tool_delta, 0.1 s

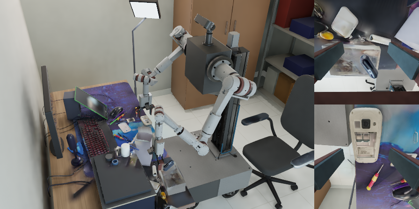R -87 1249 1682, -5 99 9, -91 -1 -42, 78. L -2 1177 1136, -4 100 -3, -34 1 94, 78. Camera 1287, 0 56 83, 100 0 0

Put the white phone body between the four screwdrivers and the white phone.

R499499513500500500500 L500500500
